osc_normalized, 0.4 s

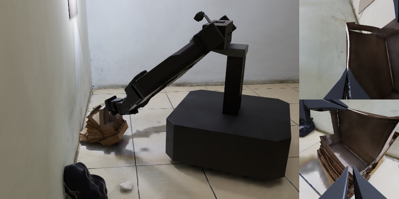R 546 63 156, 49 82 -31, 86 -51 2, 9. L 588 170 241, 84 -47 -28, -34 -4 -94, 2. Camera -285 1665 903, 35 -87 -34, -93 -37 0

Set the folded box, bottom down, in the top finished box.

[-0.003, 0.004, 0.000, 0.000, 0.000, 0.000, 0.83, 0.105, 0.021, -0.007, 0.016, -0.025, 0.007, 0.99]
